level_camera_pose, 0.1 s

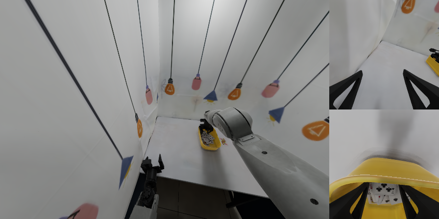R 392 729 573, 0 99 -11, 100 0 5, 66. L -72 648 303, 1 15 99, 96 -27 4, 90. Base. Camera 754, 0 61 79, 100 0 0
R598682393500599489600500505066 L482662326501515599596473504090 B500500500

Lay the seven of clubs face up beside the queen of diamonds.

R598682393500599489600500505067 L482662326501515599596473504089
